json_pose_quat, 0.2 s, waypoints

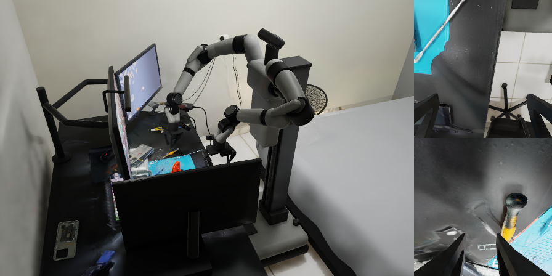R 441 -168 38, 24 9 -97, -34 94 0, 31. L 310 187 135, 1 1 -100, -100 -3 -1, 89. Camera 765 1258 1070, -29 -77 -56, -94 35 0
{"right": {"position": [0.441, -0.168, 0.038], "rotation": [0.125, -0.170, 0.977, 0.023], "gripper": 0.031}, "left": {"position": [0.310, 0.187, 0.135], "rotation": [0.007, -0.716, 0.698, 0.000], "gripper": 0.089}}

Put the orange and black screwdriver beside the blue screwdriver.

{"right": {"position": [0.453, -0.123, 0.039], "rotation": [0.124, -0.200, 0.972, 0.028], "gripper": 0.032}}
